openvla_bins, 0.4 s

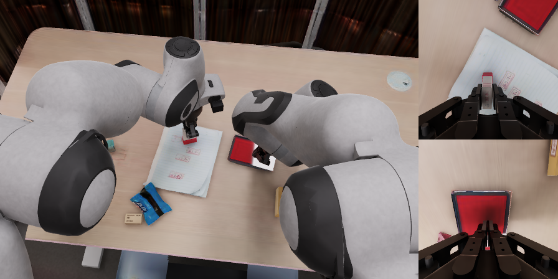R 132 35 1078, -30 39 87, -27 84 -47, 1. L -54 -26 1080, -1 48 88, 26 85 -46, 15. Camera 995, 0 -48 -87

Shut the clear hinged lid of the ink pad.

146 115 94 127 126 125 1 148 122 107 128 128 128 0
